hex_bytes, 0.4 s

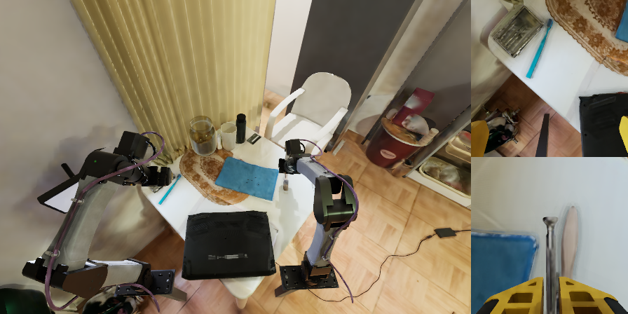R 252 814 583, 2 87 49, 99 3 -10, 6. L -290 589 380, -2 90 45, 100 1 1, 93. Camera 888, 0 78 63, 100 0 0

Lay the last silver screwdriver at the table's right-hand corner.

57FC469656DC6769A9FFF800800800800800800000
